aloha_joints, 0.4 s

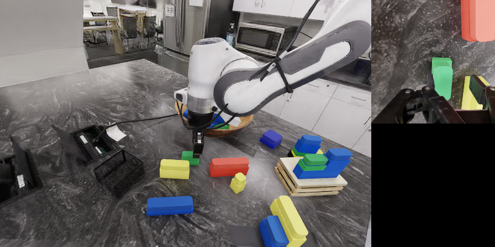R joints 12 16 5 -110 -1 126 -15, 585 181 70, 0 0 -100, -53 85 0, 52. Camera 386 580 496, 43 -69 -58, -83 -56 5
[0.210, 0.278, 0.094, -1.924, -0.024, 2.205, -0.263, 0.59]

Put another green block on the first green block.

[0.208, 0.297, 0.090, -1.908, -0.032, 2.208, -0.263, 0.59]
